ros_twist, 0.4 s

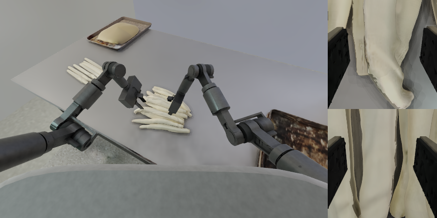R 570 -33 103, 3 27 -96, 94 -34 -7, 43. L 616 151 103, 5 -36 -93, -97 22 -14, 44. Base. Camera 63 -2 808, 59 2 -81, 1 -100 -1

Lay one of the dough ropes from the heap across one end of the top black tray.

right_twist: {linear: {x: 0.000, y: 0.002, z: -0.009}, angular: {x: 0.00, y: 0.00, z: 0.00}}
right_gripper: {position: 0.041}
left_twist: {linear: {x: 0.004, y: 0.002, z: -0.006}, angular: {x: 0.00, y: 0.00, z: 0.01}}
left_gripper: {position: 0.043}
cmd_vel: {linear: {x: 0.000, y: 0.000}, angular: {z: 0.000}}
